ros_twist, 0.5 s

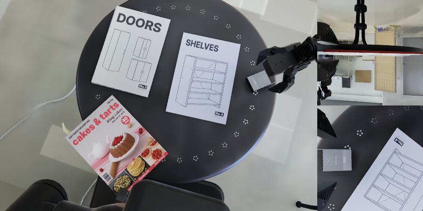R 528 -227 64, -13 17 -98, 79 61 0, 85. L 47 122 4, 99 -14 -4, 3 -1 100, 31. Camera 154 34 1048, 19 5 -98, 26 -97 0

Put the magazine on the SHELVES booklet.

right_twist: {linear: {x: -0.001, y: 0.001, z: -0.003}, angular: {x: 0.00, y: 0.00, z: 0.00}}
right_gripper: {position: 0.085}
left_twist: {linear: {x: 0.000, y: 0.000, z: 0.000}, angular: {x: 0.00, y: 0.00, z: 0.00}}
left_gripper: {position: 0.028}
